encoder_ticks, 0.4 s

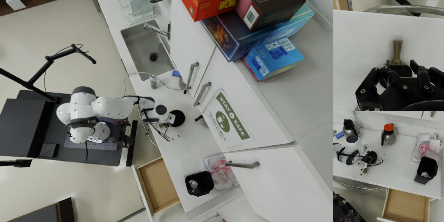R joints 2 15 8 -129 -2 148 -20, 542 101 86, 4 1 -100, -51 86 -1, 60. Camera 576 -192 1296, -2 31 -95, 100 6 0
2073,2221,2142,575,2024,3727,1819,60

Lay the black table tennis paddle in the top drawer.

2083,2299,2132,585,2020,3792,1827,60
